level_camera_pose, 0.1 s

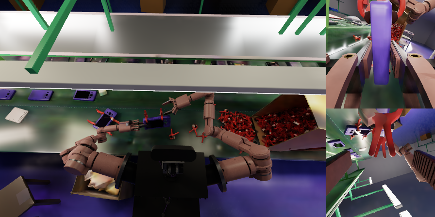R 1 964 518, -90 37 -22, 14 -24 -96, 80. L -131 1087 461, 99 0 14, 13 -32 -94, 22. Camera 1253, 0 88 48, 100 0 0
R500741380410537478514476404080 L467772365599500514513468406022

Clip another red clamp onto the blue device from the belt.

R503738380411539477519486403081 L467772365599500514513467407000
